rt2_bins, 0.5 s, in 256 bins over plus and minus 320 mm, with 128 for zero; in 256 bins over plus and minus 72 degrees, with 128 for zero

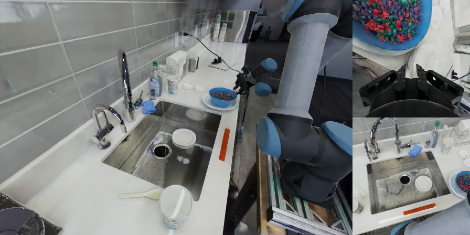R 305 -582 217, 41 -41 -81, 57 -58 58, 30. Camera 317 475 698, 30 -74 -60, -91 -40 4

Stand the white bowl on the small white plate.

0 128 128 128 128 128 128 166
